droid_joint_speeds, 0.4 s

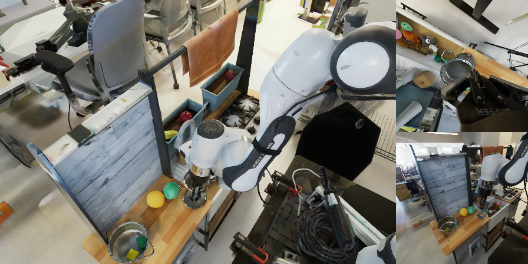R joints -19 45 20 -119 -47 165 9, 566 76 98, 11 6 -99, -51 86 -1, 9. Camera 272 441 933, 41 -53 -74, -79 -61 0

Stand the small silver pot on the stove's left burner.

[-0.26, 0.03, 0.07, 0.04, 0.08, -0.06, -0.29, 1.00]
